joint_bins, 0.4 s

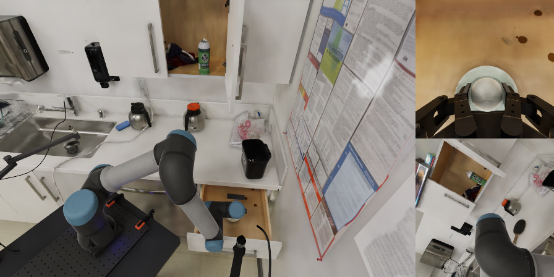R joints -240 -31 100 -161 -58 -87, 533 -394 -118, 47 25 -85, 46 -89 -1, 42. Camera -129 -649 1001, 64 42 -64, 54 -84 0

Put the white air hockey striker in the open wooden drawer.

128 130 127 127 128 128 5
